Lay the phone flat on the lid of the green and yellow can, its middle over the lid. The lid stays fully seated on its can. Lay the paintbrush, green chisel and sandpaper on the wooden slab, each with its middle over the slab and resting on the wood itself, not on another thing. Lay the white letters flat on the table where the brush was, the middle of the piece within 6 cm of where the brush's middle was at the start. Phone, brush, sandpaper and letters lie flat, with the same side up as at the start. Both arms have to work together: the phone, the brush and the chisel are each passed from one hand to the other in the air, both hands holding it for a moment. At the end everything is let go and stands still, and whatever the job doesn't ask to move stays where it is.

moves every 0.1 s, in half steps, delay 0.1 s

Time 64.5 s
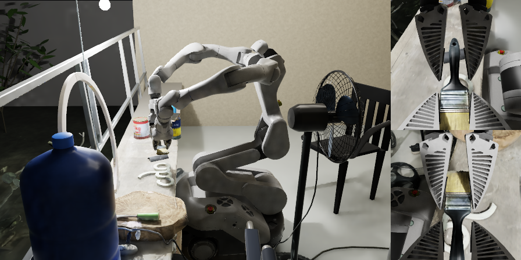C520 R451682688510591459403500477048e499580782 L453683679488583555598500521053e534565614

hold
hold
R495488515 L505502478
R492478528 L509502458
R491476545500504500500 L508502436
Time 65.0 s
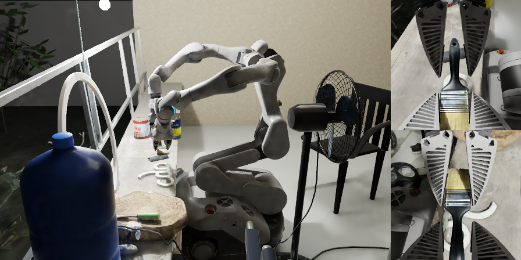C520 R451681690510591459403500477049e499580784 L454683676488582555598500521053e535565613

R491480553500508500500 L503500426
R490482558500512500500 L501500422
R492488538500508500500 L502502449
R495496527502514501500 L502504449499492502490
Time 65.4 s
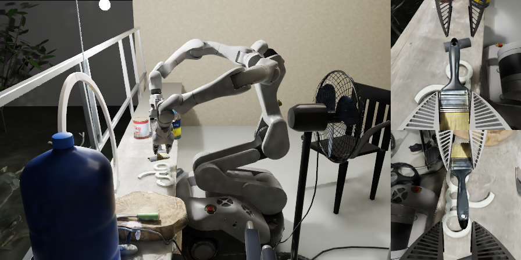C520 R450678699509590458402501481049e500576792 L455683663488582555598500521053e538567609

R499504526502522501500 L502504436499488502490
R500506531500524500500e510500543 L498500425497486503490
R498502524500516500500e508506531 L497498448497490503490e529510478
R504508527500522500523 L496498446499480504490e550510469
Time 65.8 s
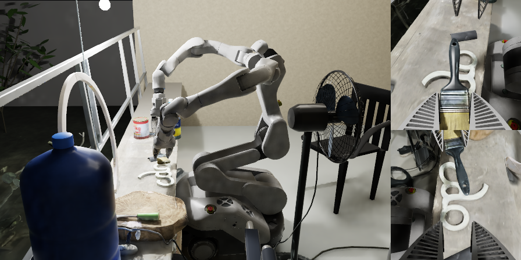C520 R450678704502591458400500494049e502574799 L455683652482583553596502528053e544567606

R504516532500530500523 L507508433499468504490
R504510527500522500513 L506506447497474503490
R500508524500522500500 L500500448499476504490
R501512530500530500500 L496500434498468506490
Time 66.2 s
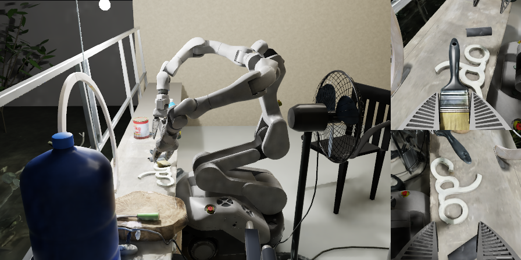C520 R451681709495591458401500511070e504575805 L455683641471582549590506544053e554569600

R504512527500522500500 L500500448499474504490
R508514525501520498500 L499498449500476503490
R506516526500528500500 L496500434502470504490
R505516525500522500500e512526526 L498502443500474503490
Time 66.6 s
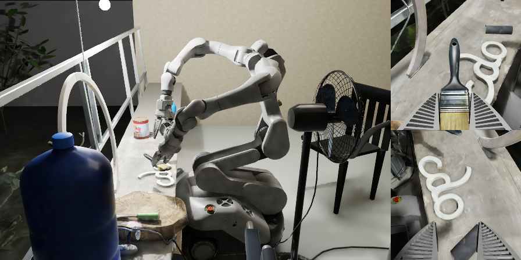C520 R451684714487590459404500529071e506577810 L454683630459581542579509560053e563570597

R508518525500522497500e512528523 L498504443502476501490
R509524529500528497500 L496502434502472501490
R509522526501522498500 L496504434500474503490
R506518524501520498500 L496502436502474501490
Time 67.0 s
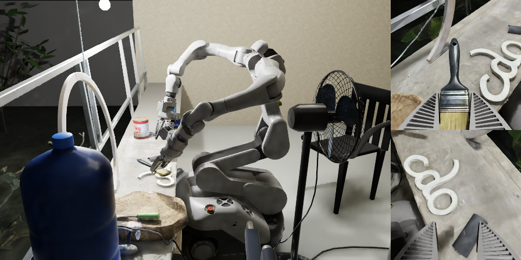C520 R451687719480590462411500546071e508581815 L454685618451580534566509574053e569571595

R506518524500524500500 L480486428502472504490
R506518521500524500500 L476482424502474504490
R506518518500524500500 L483490425502474501490
R503518518500524500500 L490502423501474498490
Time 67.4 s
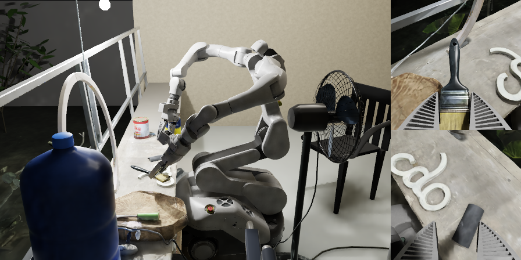C520 R452691724474591467420500560071e510584818 L452685604444579526551508585053e570570595

R506518518498524499500e514530517 L493506423503474497490
R505512512498514499500e511524512 L495506451501484498490
R510520513498514499500 L495506451501484496490
R505520515500520500500 L492506435504478495490
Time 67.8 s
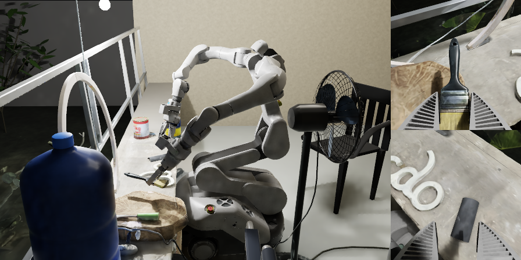C520 R453694727470591470429500571071e512589821 L450685592442579519538505592053e569570595

R507524516500522500500 L491510424501476496490
R505516512500516500500 L497510445500484494490
R506518508498514499500 L496510452501486496490e464490511
R503518508500516500500 L495512451501484496490
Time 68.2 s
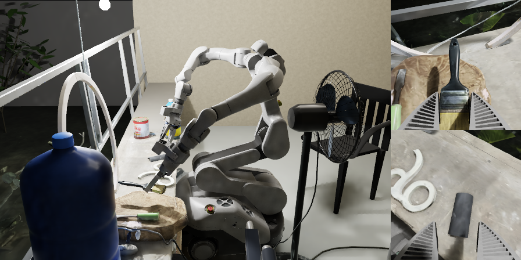C520 R453697729466590474439500580071e514591822 L449688580442581513525502597053e564569597

R506520508501514498500 L479494448498486499490
R505516504500510497500 L486500461500490497490
R505512504500510500500 L496508471501492496490
R500510506500508500500 L498508480501494498490
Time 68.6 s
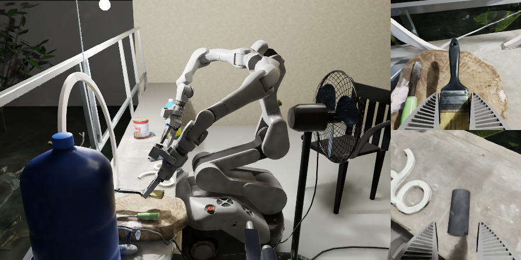C520 R453700731464591478447500585071e514594822 L447688571443582508515501599053e557568599

R506510500498506499500 L500512484500494497490
R502508501 L498510487500494497490
R503508503500504500500 L499508489
R503508503501506498500 L502510488501496498490
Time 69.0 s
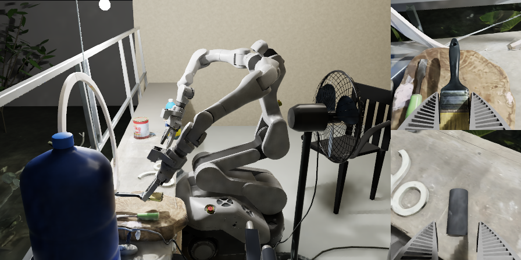C520 R453701731463590479451500587071e514595822 L446690568443582506511501599053e554569600

R504508501 L499508492
R500504500500504500500 L498508493500496500490e481496510
R499504502 L497508495498496499490e481496510
R501504498 L484488494
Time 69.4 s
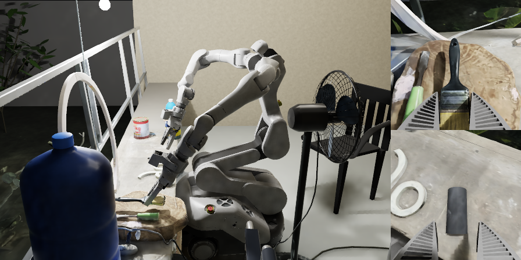C520 R453702731463591480453500588071e514595821 L448693566444583505508499600053e552570601

Re495490496 L491494498
Re495488496
R494492498
R496494499
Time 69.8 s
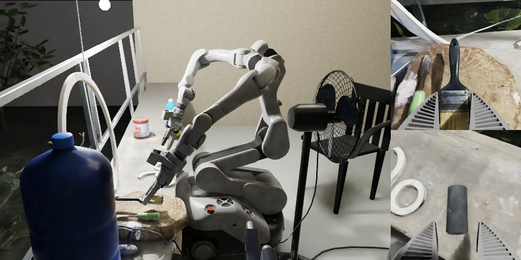C520 R454703731463591480453500589071e514595821 L446692566444583504508500600053e551570601

hold
hold
hold
hold
hold
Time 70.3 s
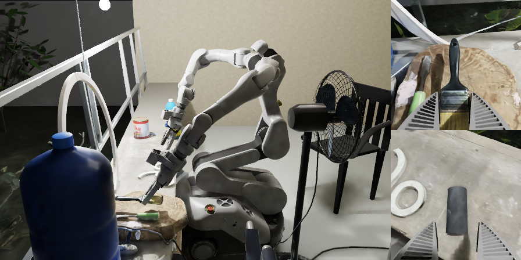C520 R454703731463591480454500589071e514594821 L446692566444583504508501600053e550570601

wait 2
R497512497 L500508500500500500507
R493522496 L500514500
R487538494 L500524500
R484544494 L498528499
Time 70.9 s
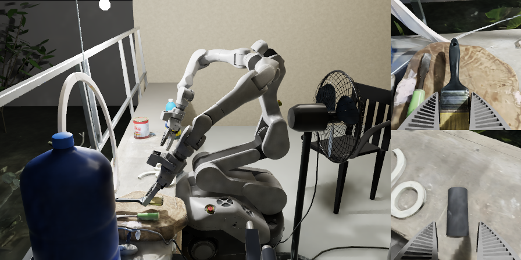C520 R452705730463591480454501589071e513595820 L446694566444583504508500600053e550571602

R491536495 L500524500
R493530496 L500520503
R490528497 L497516503
R491524498 L499514502
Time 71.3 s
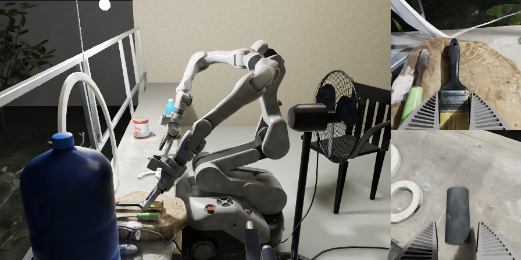C520 R450711729463591480454501589071e512598817 L446699566444583504508501600053e548573602

R496516499 L499508502
R497514500 L497504503
R496516499 L496502502
R494516500 L496502502
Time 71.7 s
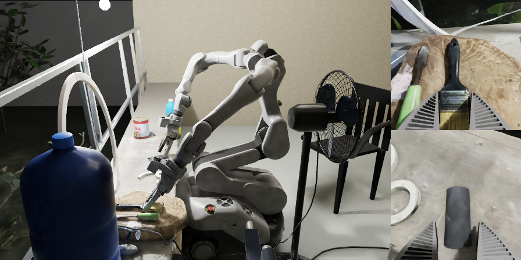C520 R449714729463591480454501589071e511600815 L447701565444583504508501600053e547575603

R497512500 L497502503
R497512500 L497500503
R494512500 L497500503
R496512502 L497500503
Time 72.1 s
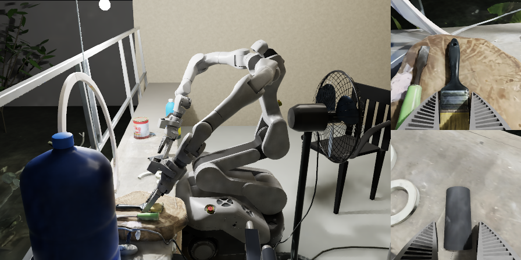C520 R448715728463591480454501589071e511601814 L447701565444583504508501600053e546575603

R497510500 L497498503
R499508502502502501495 L497498503502500501517
R499506502502502501495 L497500503502500501517
R502504501500500500493 L497500503500500500510
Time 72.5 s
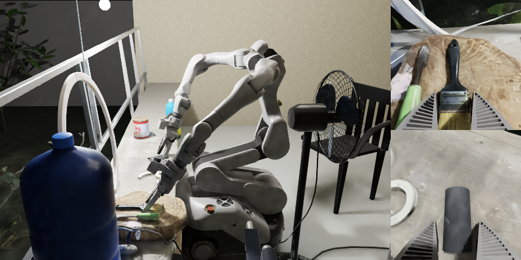C520 R448716728463591480454500589068e511601814 L446701565444583504507500600063e546575603

R502504501500500500493
R502504501500500500493
R502504501500500500493
R499502502502500501493
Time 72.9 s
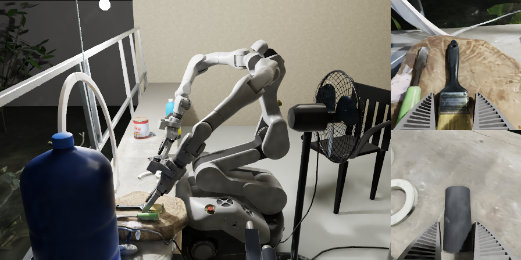C520 R448717728463591480454501589057e511602814 L446701566444583504508500600068e546575603

R499500502502500501493
R500500500500500500493
R500500500500500500493
R500500500500500500493
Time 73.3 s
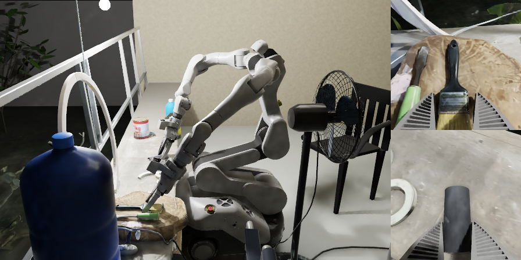C520 R448717728462591481454500589045e511602814 L446701566444583504507500600068e546575603

R500500500500500500493
R500500500500500500493
R500500500500500500495
R500500500500500500495
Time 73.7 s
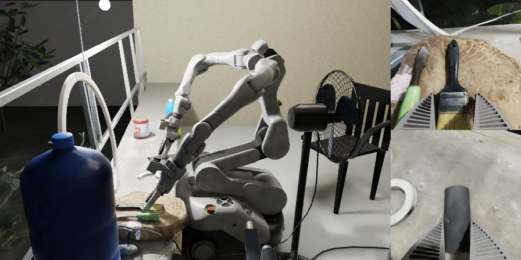C520 R448717728462591481454500589042e511602814 L446701566444583504507500600068e546575603

R500500500500500500507
hold
hold
hold
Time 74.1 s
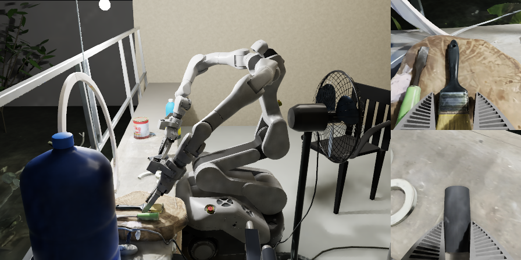C520 R448717728462591481454500589041e511601814 L446701566444583504507500600068e547574603

R500480497 L502480501
R501462496 L502462504
R498438480500488500500 L502434520
R497426466500474500500 L502414538502502501500
R496438465499472502500 L497422556502510504500
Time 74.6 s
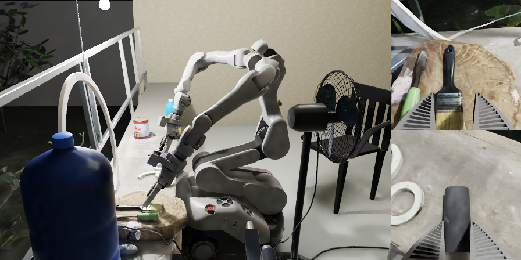C520 R449710726464591479449500586042e510598814 L447693569445584504508500600068e552569601

R492458472500472503500 L498444561500514503500
R497470476500474500500 L502458562502516501500
R495480488500484500500e497496495 L500474537502510501500
R495480485502484501500e497498495 L502482541500514500500
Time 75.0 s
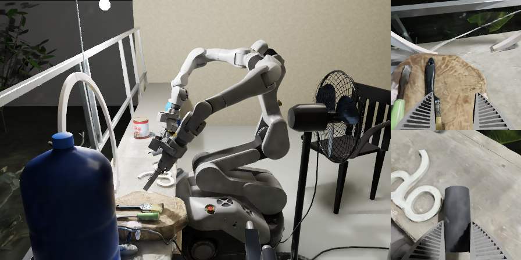C520 R449702720469591472434501575042e508592813 L447682581445583510517500599068e560563599

R503484479500476500500 L507486559498522499500
R501480474500474500500 L505482565502524501500
R495474475502476501500 L507484566502526501500
R495472472502474501500 L504484569500526503500e499482504
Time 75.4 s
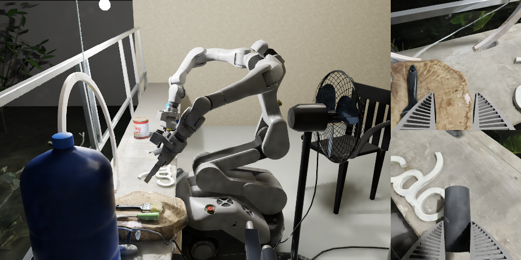C520 R450699716474591467422501563042e507591811 L449679592447583518532500595068e562561598

R495474472499474502500 L502484568500524503500e495480506
R495474472499474502500 L490470570500526503500
R498476472502474501500 L499480572499528502500
R498478475502476501500 L504490569499526502500
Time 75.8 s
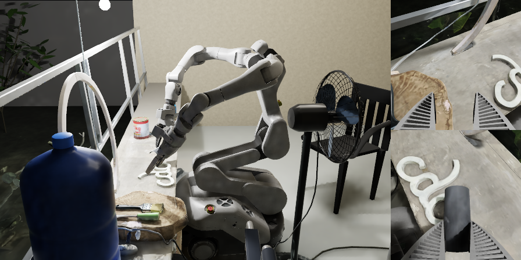C520 R450695709481590462411501547042e505588807 L450677606451583527548500588068e561558599

R496478473500474500500 L504490569502526501500
R495478472500474500500e491494474 L504490572500528500500
R495478469500476503500e491496474 L507494569500526500500
R502482470500476500500 L506494570500526500500
